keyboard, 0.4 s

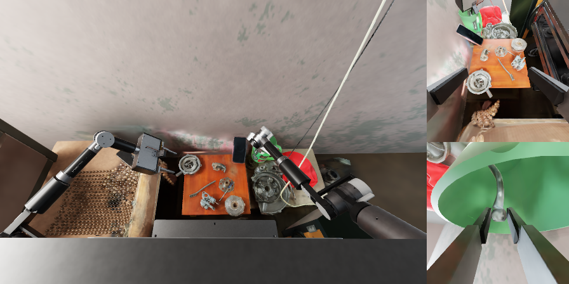R 300 905 542, 44 77 46, -74 2 68, 20. L -188 745 350, 71 70 1, 1 0 -100, 82. Base. Camera 1011, -1 85 52, 100 1 0

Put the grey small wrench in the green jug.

R> a1 f5 w1 x20
